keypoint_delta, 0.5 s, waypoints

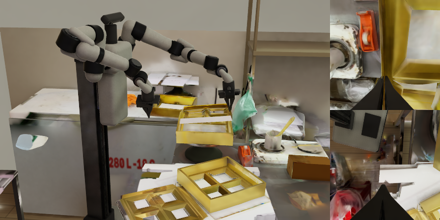R -73 616 1613, 2 98 21, 99 0 -11, 0. L 311 613 1691, 10 99 -13, -99 11 11, 1. Camera 865, 0 34 94, 100 0 0

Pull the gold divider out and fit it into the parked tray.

R500500500 L496520497508501523500502524
